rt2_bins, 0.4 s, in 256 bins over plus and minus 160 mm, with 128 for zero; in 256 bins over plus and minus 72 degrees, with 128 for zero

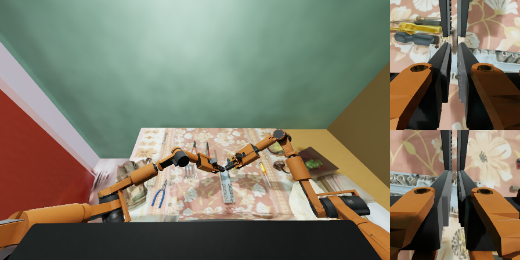R 467 -197 93, -7 63 -77, 99 12 1, 6. L 463 -163 80, 9 -75 -65, -99 -12 0, 6. Base. Camera 55 -1 791, 73 -1 -69, -1 -100 0

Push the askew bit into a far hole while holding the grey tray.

0 128 128 128 128 128 128 255 128 128 128 128 128 128 194 128 128 128
